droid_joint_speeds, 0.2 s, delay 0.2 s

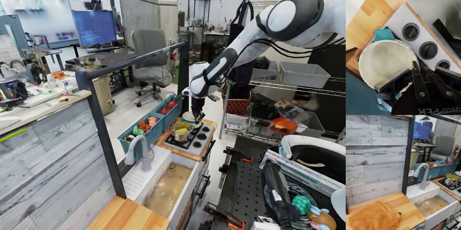R joints -43 64 13 -80 -19 141 -69, 588 -372 91, -3 0 -100, -74 68 2, 7. Camera 306 434 644, 41 -75 -52, -88 -48 0

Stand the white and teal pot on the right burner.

[0.05, 0.01, -0.06, 0.02, 0.09, 0.01, -0.05, 1.00]
